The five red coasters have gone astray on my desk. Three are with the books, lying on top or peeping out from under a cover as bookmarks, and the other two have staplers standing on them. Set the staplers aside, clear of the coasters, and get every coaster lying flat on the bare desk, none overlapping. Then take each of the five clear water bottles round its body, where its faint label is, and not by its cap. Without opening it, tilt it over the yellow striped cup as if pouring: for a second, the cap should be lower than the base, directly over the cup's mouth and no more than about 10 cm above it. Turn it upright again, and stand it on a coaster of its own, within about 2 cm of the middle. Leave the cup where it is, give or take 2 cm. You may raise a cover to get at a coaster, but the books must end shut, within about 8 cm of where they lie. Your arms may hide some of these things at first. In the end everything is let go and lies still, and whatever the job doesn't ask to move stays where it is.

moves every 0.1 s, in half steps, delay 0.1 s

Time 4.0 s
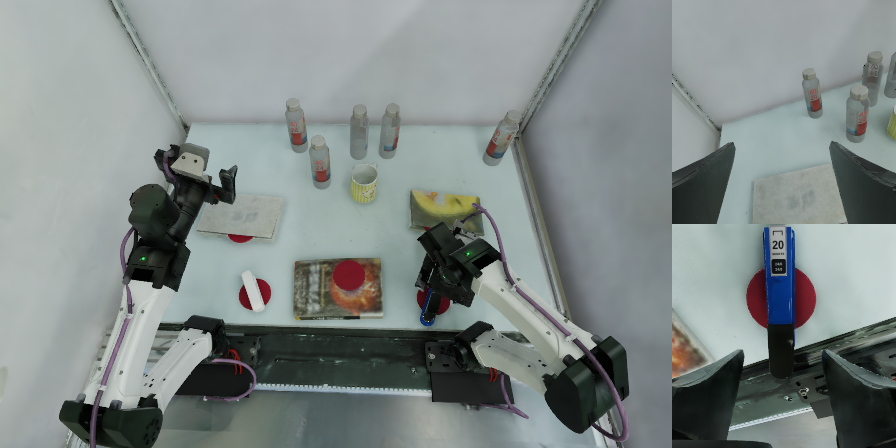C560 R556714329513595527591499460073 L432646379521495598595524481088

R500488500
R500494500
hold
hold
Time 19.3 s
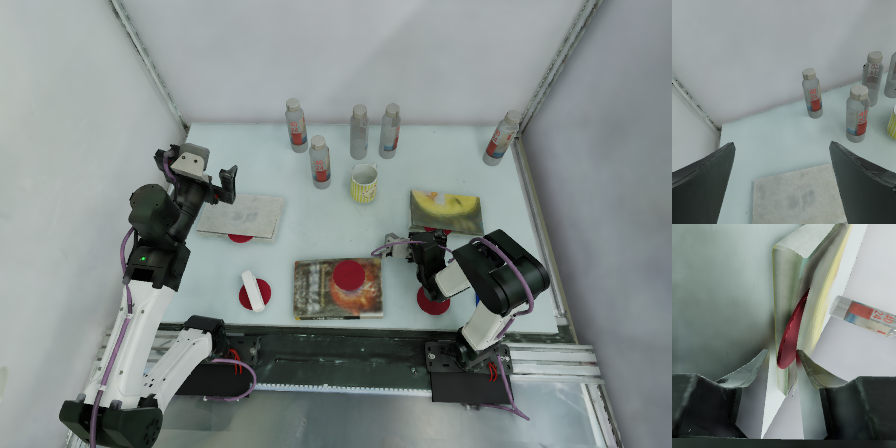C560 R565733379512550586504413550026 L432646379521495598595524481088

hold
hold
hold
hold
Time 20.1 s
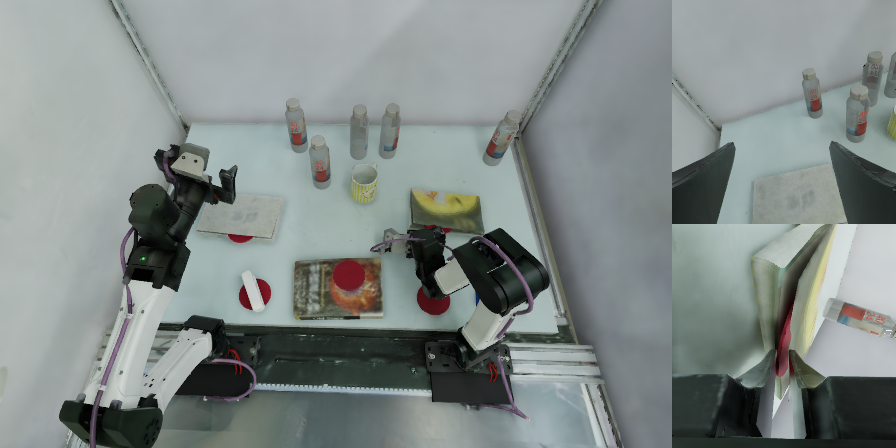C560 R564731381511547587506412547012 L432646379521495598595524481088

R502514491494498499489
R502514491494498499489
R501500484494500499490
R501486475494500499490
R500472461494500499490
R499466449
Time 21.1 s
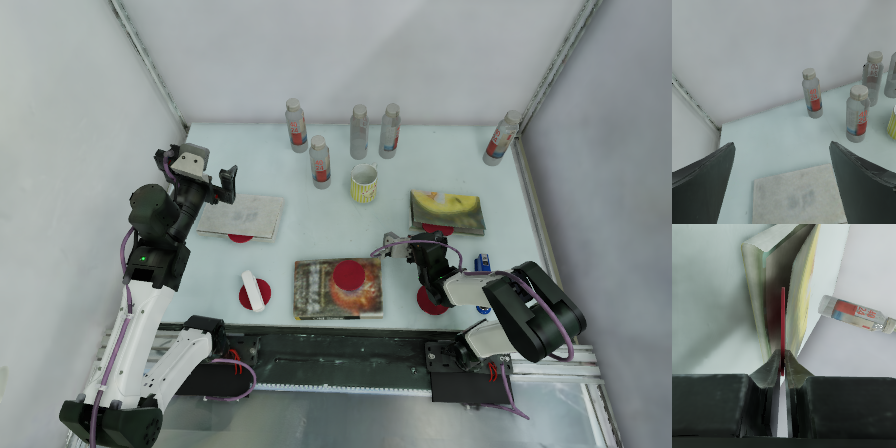C560 R562724374508549587506413549004 L432646379521495598595524481088

R510498461499506496497
R511496467502506498497
R509494465502506498497
R507494468503506497497
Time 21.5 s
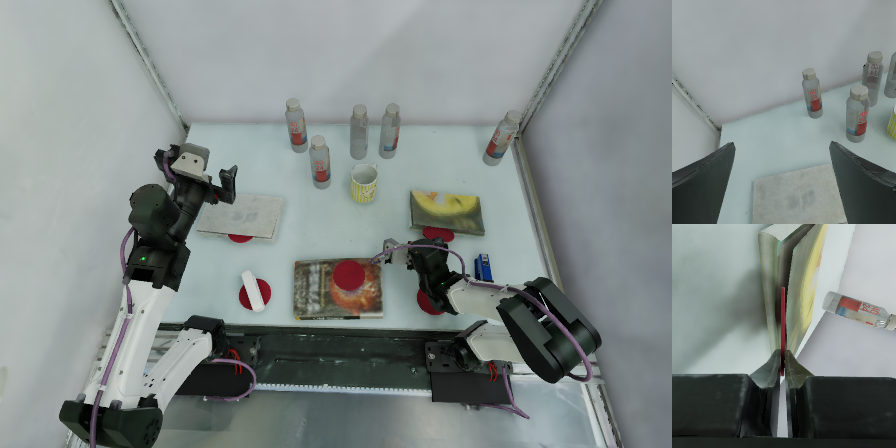C560 R562723369508551586506414551004 L432646379521495598595524481088

R506492472503506497497
R509490474505506497497
R509490476506506499497
R508490480506506499497
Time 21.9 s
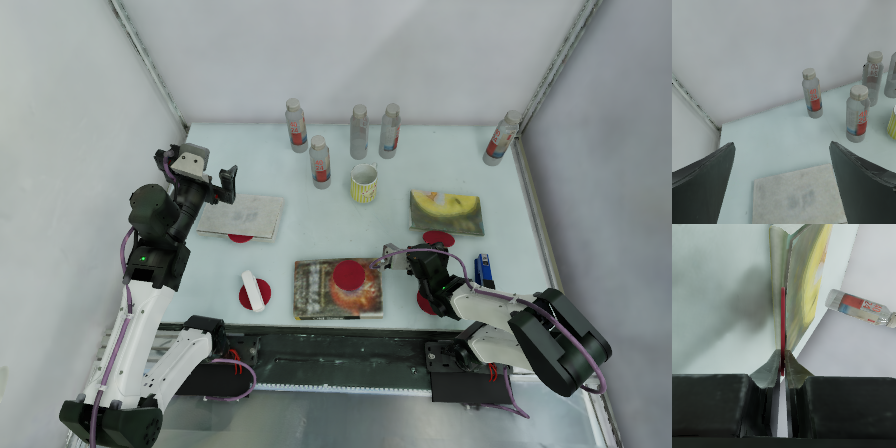C560 R562723365508552585505415552004 L432646379521495598595524481088

R507492486506506499497
R508492492508506498497
R507490496508506498497
R506488499510506498497
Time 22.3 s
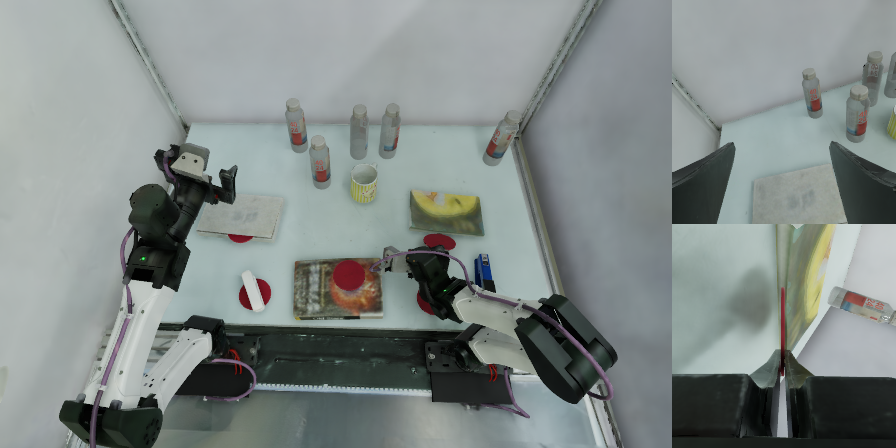C560 R562723363509553584505415553004 L432646379521495598595524481088

R506488499508504500497
R504490499508504500497
R502490502507502503497
R499492504507502503497
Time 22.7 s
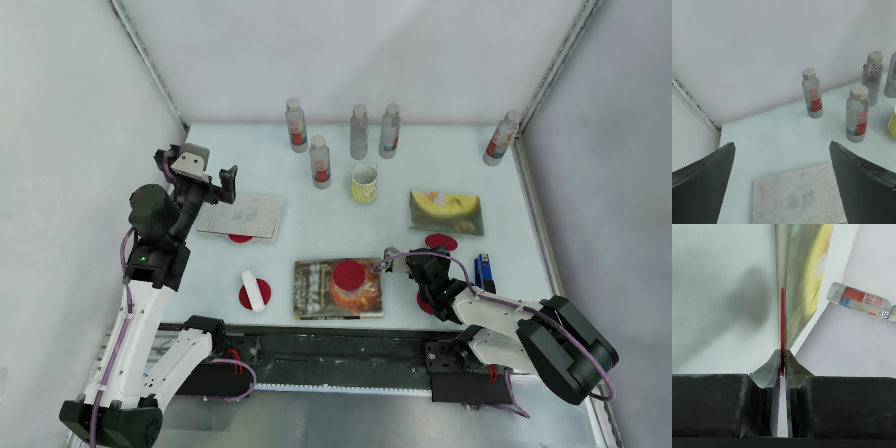C560 R563723362511552585505414551004 L432646379521495598595524481088

R497492505
R497494503
R497498503
hold
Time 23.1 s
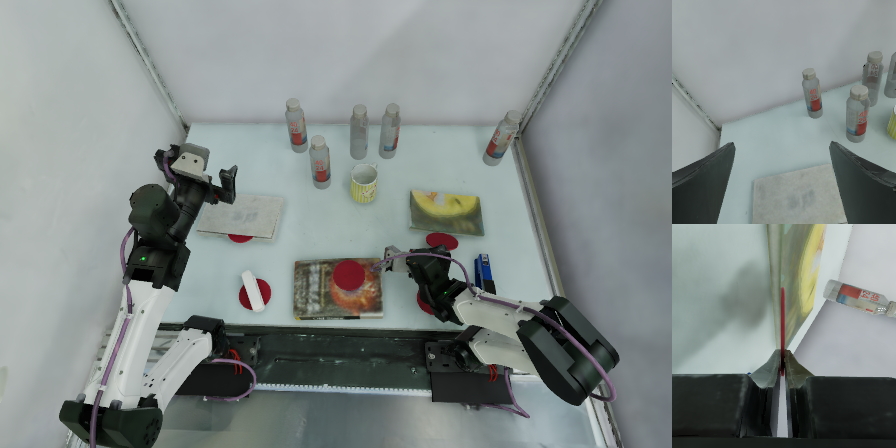C560 R563722363511550586506413549004 L432646379521495598595524481088

hold
hold
hold
hold
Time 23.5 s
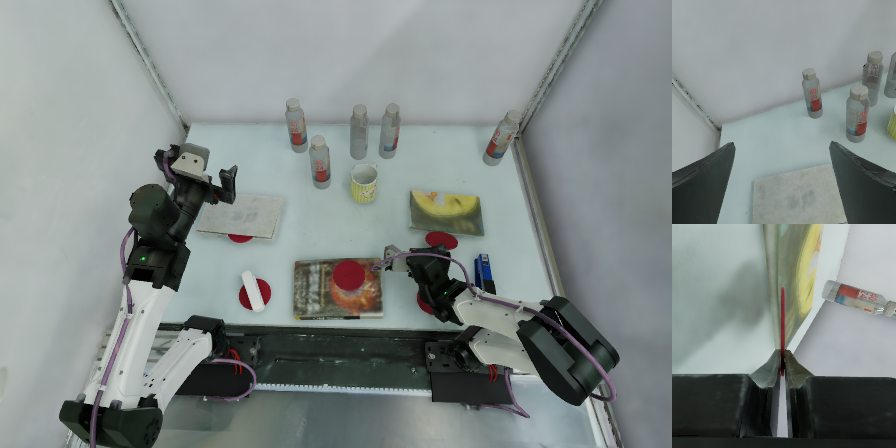C560 R563721363511549586506413549004 L432646379521495598595524481088

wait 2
R503476534
R507448570496498499497
R509436596
R503428608498494498497
R497446599495488497497
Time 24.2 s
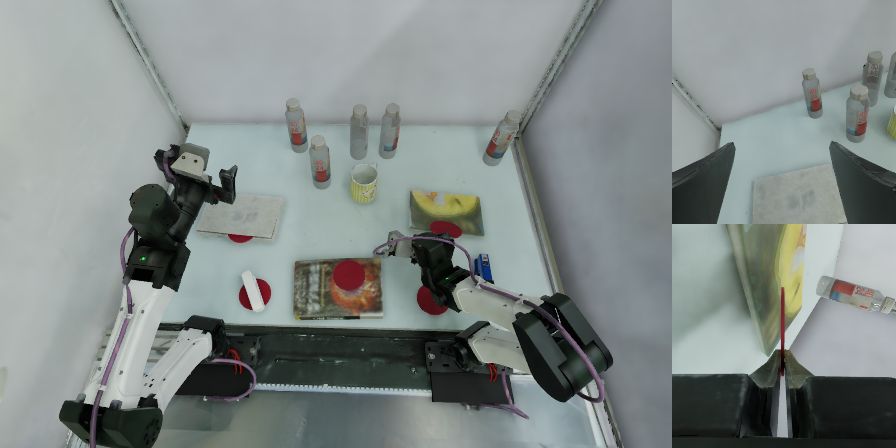C560 R565716372514549586510413548004 L432646379521495598595524481088

R494472565493488495497
R496478566493488495497
R500478576493488495497
R506474595495490497497
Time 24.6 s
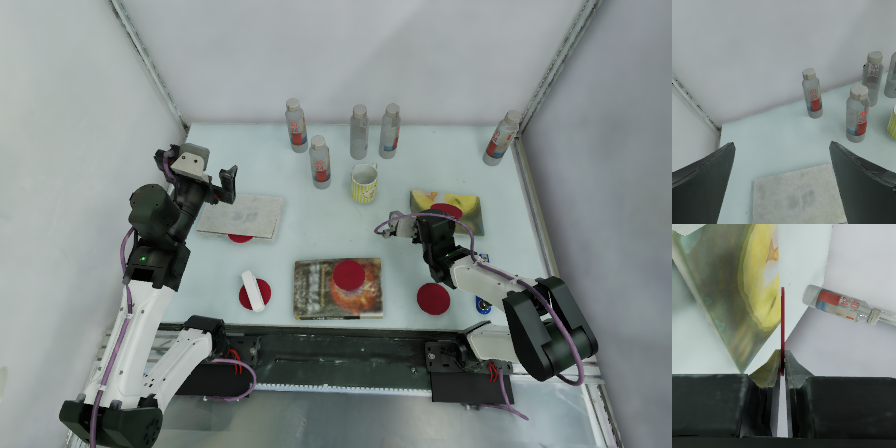C560 R566712383512551585508414551004 L432646379521495598595524481088

R506474576498492498497
R502476575500490498497
R501480580500490498497
R508480601500490500497
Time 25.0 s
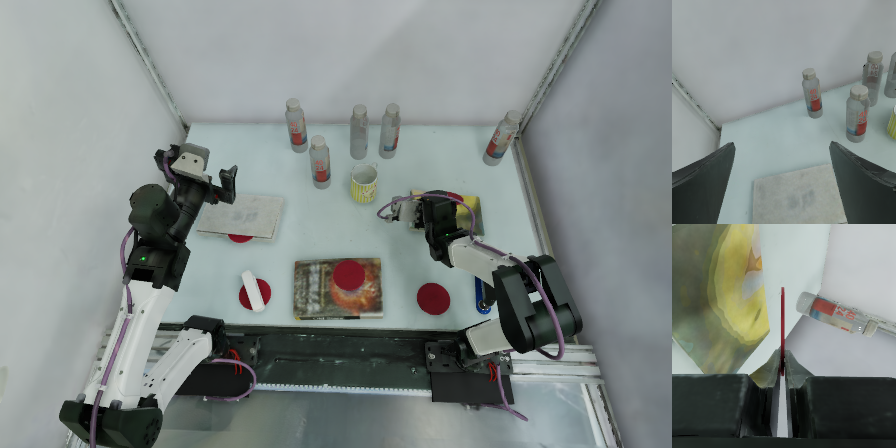C560 R568711394512553584507415553004 L432646379521495598595524481088

R510478582502492500497
R507480580502492500497
R506480585502490500497
R510484604502492500497
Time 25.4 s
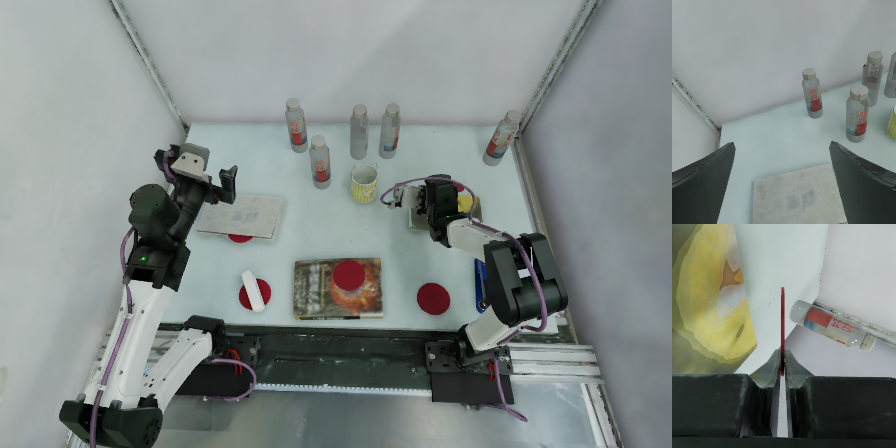C560 R570711405512554583507416554004 L432646379521495598595524481088

R512484581502494500497
R513488577502492500497
R509490580500490500497
R515492599500492500497
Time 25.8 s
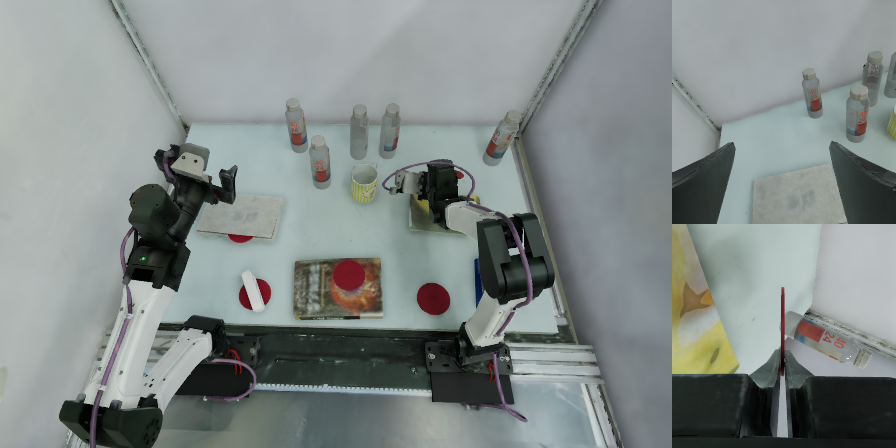C560 R572712416511554583507416554004 L432646379521495598595524481088

R515492579500494500497
R514496573498492498497
R514500575498490498497
R517500595498490498497
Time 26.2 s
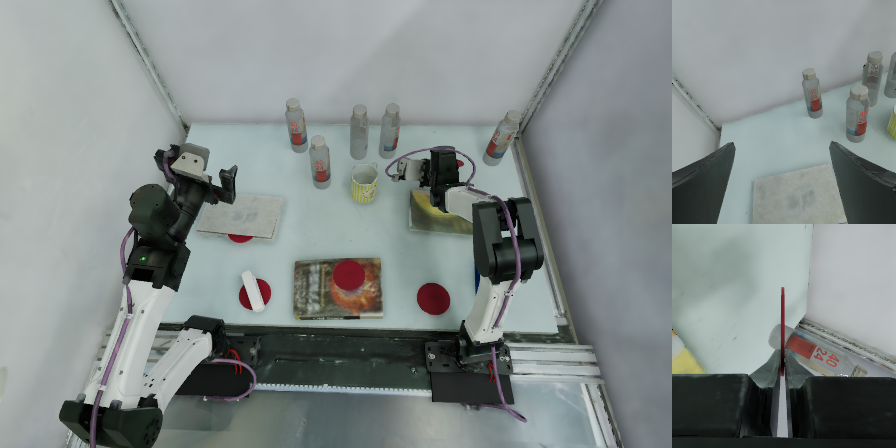C560 R574712426511554583507416554004 L432646379521495598595524481088

R516498574498492498497
R515506570494492499497
R513510571492490500497
R516512591492488500497
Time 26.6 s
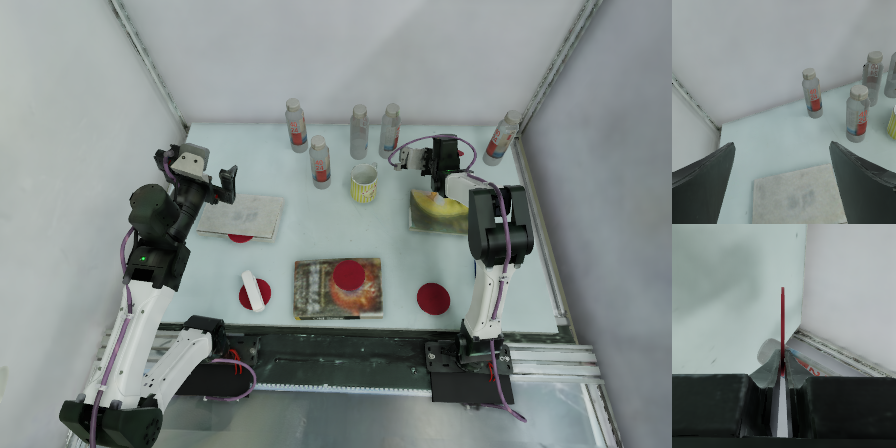C560 R576714437510555583506417555004 L432646379521495598595524481088

R519540576489488498497
R515560548487488499497
R507564525487488499497
R502556510492488500497
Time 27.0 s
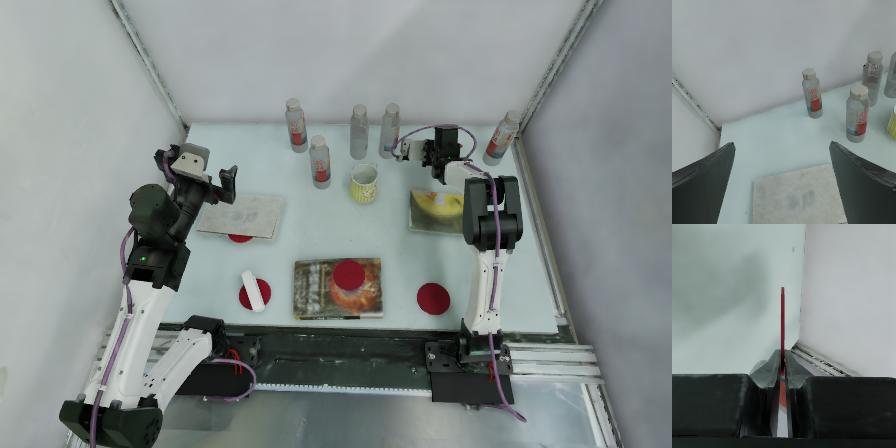C560 R579721447508558581505419558004 L432646379521495598595524481088

R500536508498490500497
R504520507502492500497
R505528503500494500497
R506528501
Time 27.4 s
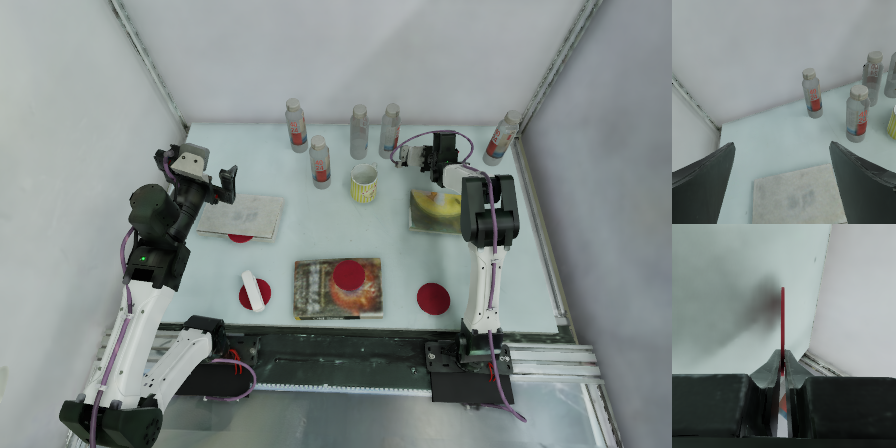C560 R578726448506559580504419559004 L432646379521495598595524481088

R506532499498494500497
R505538497496494501497
R505544493496494501497
R505548493494494499497
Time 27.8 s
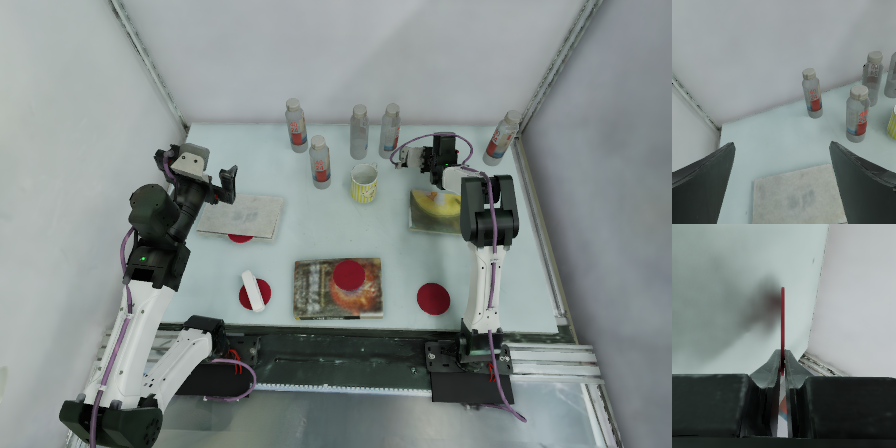C560 R578727448506557582503418557004 L432646379521495598595524481088

R506552490492494500497
R506552489490496500497
R505552487488496501497
R505552487488496501497
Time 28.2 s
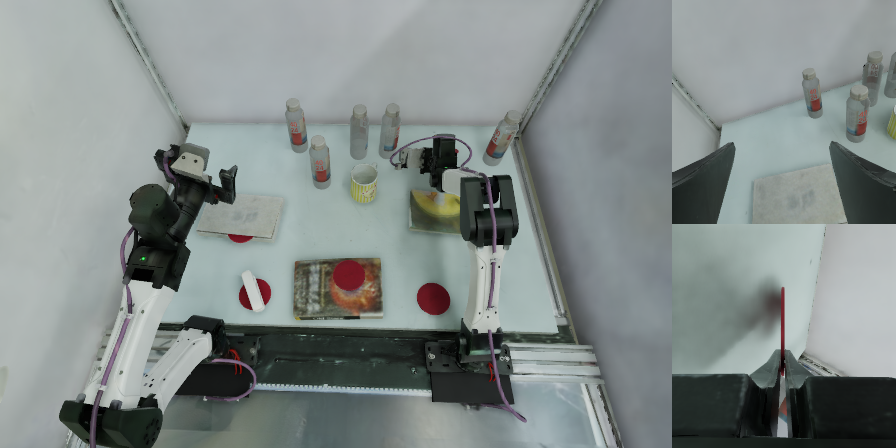C560 R578727448506555583503417555004 L432646379521495598595524481088

R505552487486496501497
R505550487486496501497
R505550487486496501497
R505550487486496501497
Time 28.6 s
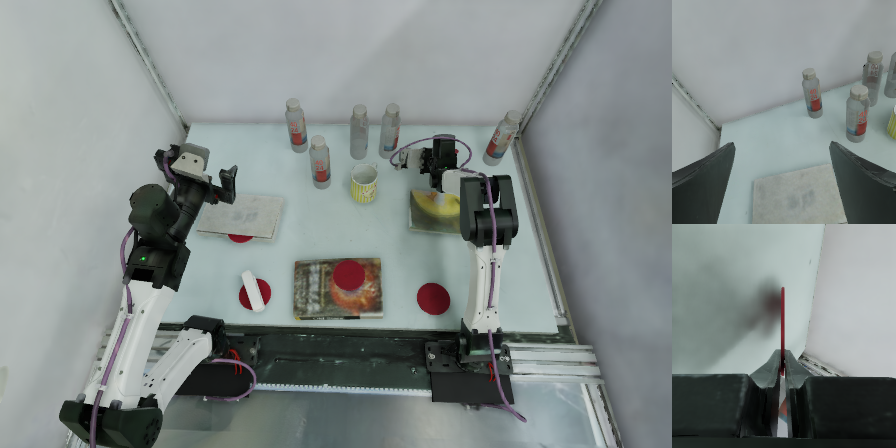C560 R578727449506555584503416554004 L432646379521495598595524481088

R505550485486496501497
R505548485486496501497
R504548483484498501497
R504546481484498501497
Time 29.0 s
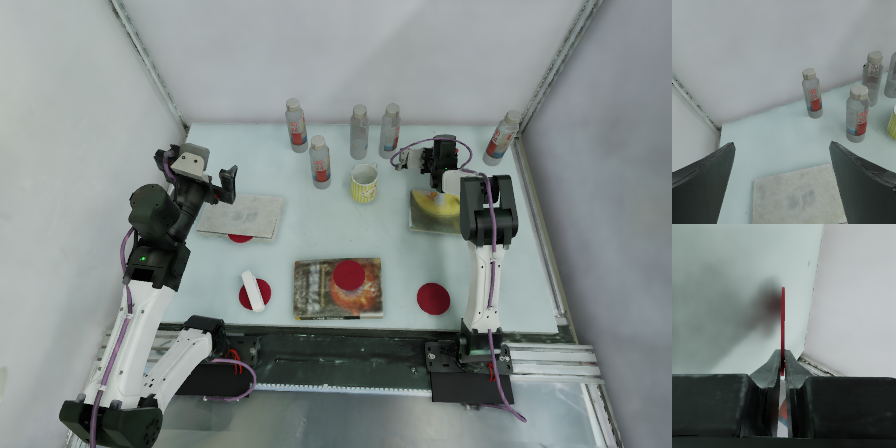C560 R578727449505554584502416554004 L432646379521495598595524481088

R502544481484500501497
R502544479484500501497
R502544479484500501497
R502544479484500501497
R502544479484500501497
R502544479484500499497
R502544479484500499497
R502544479484500499497
R500500500500500500497
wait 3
R500510492494500501514
R499516488490500500505
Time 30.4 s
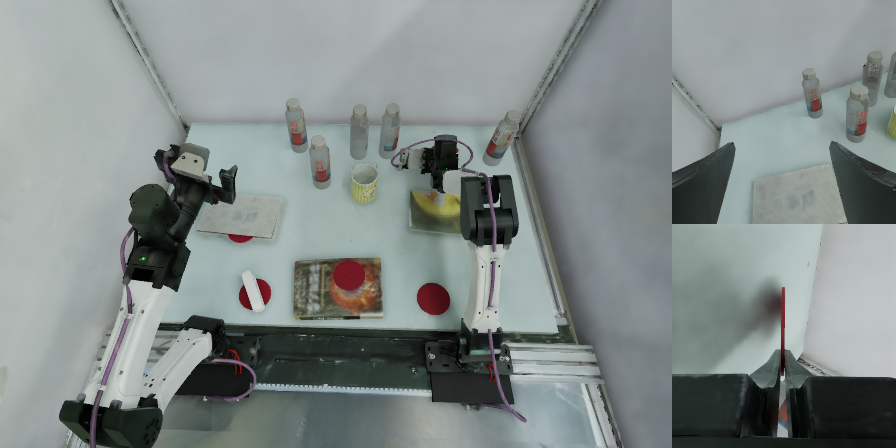C560 R578728450504554584502416554004 L432646379521495598595524481088

R499518486490500500500
R497490497
R497476503506502501500
R497482503506502501500
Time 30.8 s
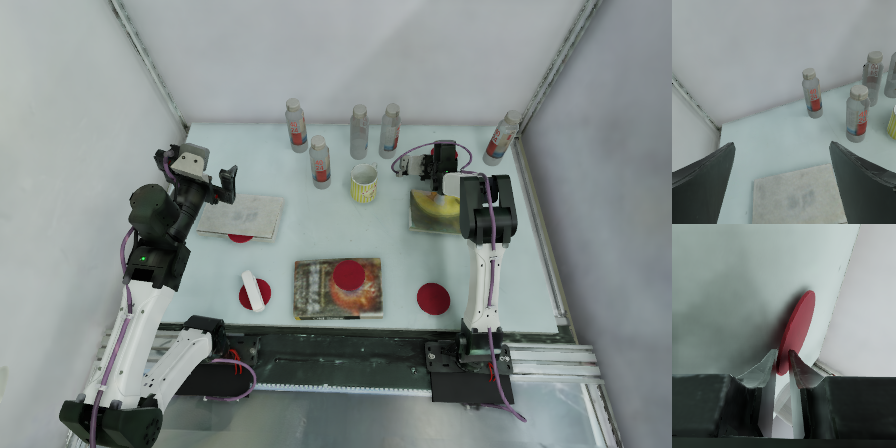C560 R579734447504560580502420560011 L432646379521495598595524481088

R496486501506502501500
R496492499506502501508
R498492500506502501500
R496492499
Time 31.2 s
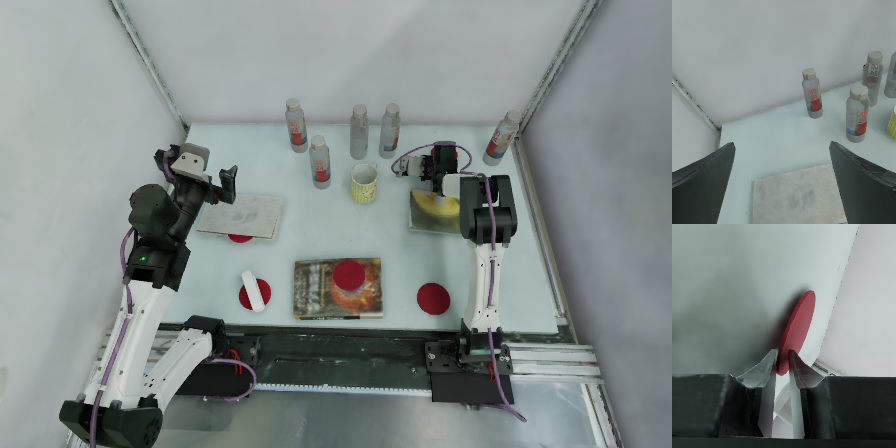C560 R579735447504558581502419558012 L432646379521495598595524481088

R496488501
R496486501
R496486501
R496486501
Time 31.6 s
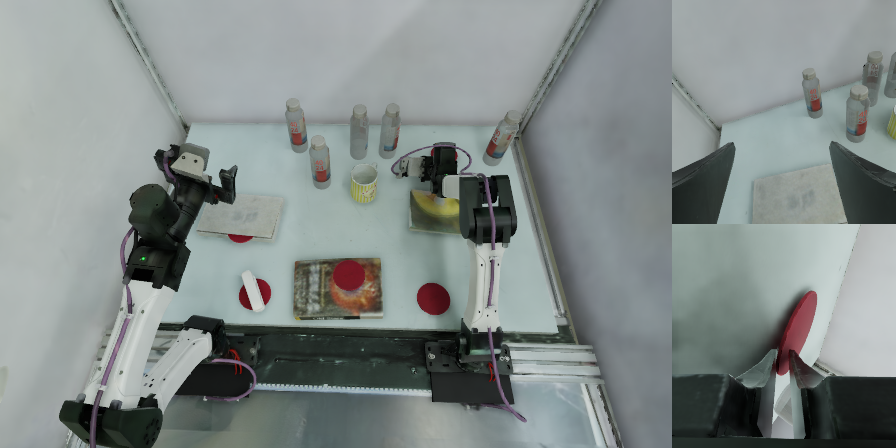C560 R579735447504558581502419558012 L432646379521495598595524481088

R496486501
R496486501
R498486500
R502486500
R502488500
R500488502
R500488502
R499484486502502500514 L521522491490504502500
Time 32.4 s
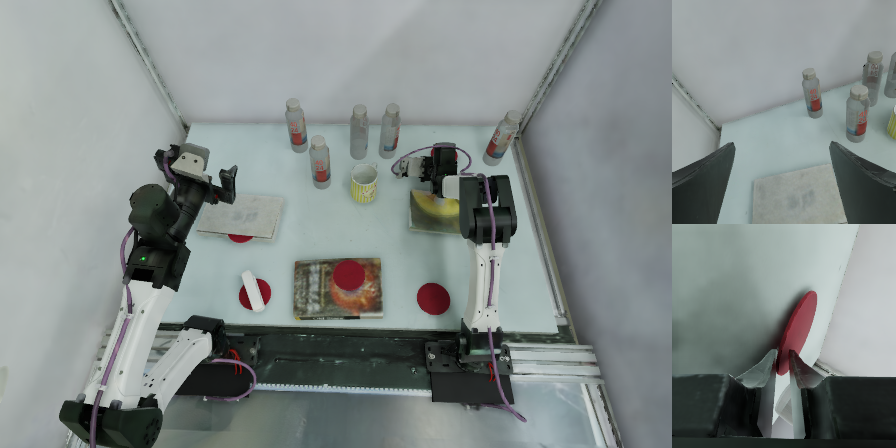C560 R579735447504558582502418558012 L432646379521495598595524481088

R499478469502502500507 L541542483479510505500
R498476462500500500505 L550554477473512506500
R497460466 L554566474467512509500
R494434481 L549566471466508512500
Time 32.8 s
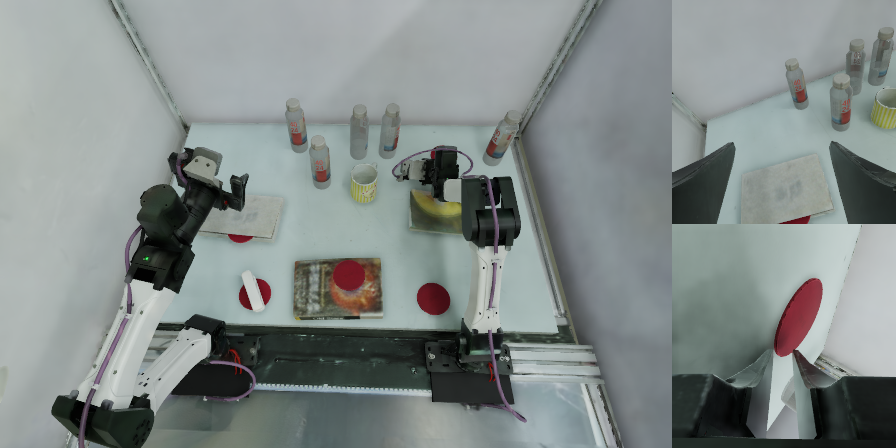C560 R579735441504559580504419559018 L440652376529505596593524471088

R494420491 L543558472470506511500
R491392496508498510518 L543556472468506511500
R490366500514500519518 L541558473468504511500
R488354503518500525513 L541554473469504509500
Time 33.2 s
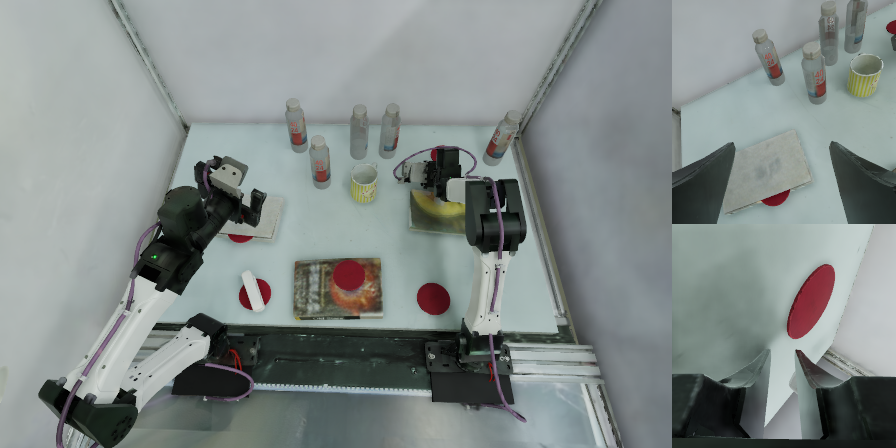C560 R579730435504565576507424565035 L449662372535522591588524460088

R488346503519500531519 L545554472469506509500
R490350502518500535518 L545556472468504511500
R494360501516500535514 L543550472470504511500
R493352506516500535519 L547548471470504511500
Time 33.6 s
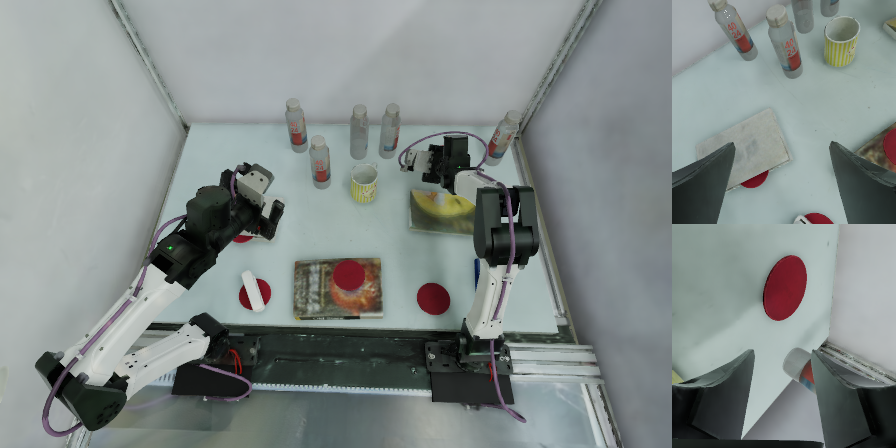C560 R578719432498565576518426564053 L457671368539537584584523451088

R490338508518500537519 L547548469472504510500
R487356517520498528514 L530532479479500507500
R487360515522498526500 L528530480481500506500
R488360509520498528515 L532532479479502509500
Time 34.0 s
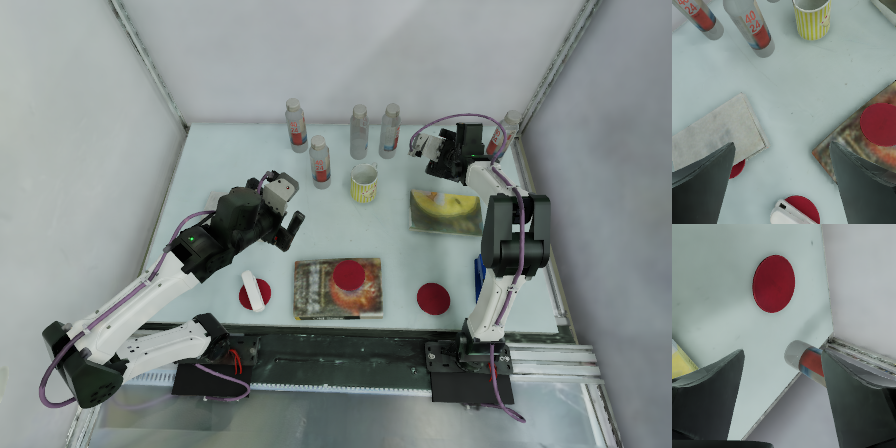C560 R577706429490565575533431564072 L465680364540552575580520444088

R489352505519500533515 L549538473476506511500
R491336504522500534511 L555544472472508512500
R492352512526498525500 L532530479479502509500
R487350507524498525500 L532530477480502511500
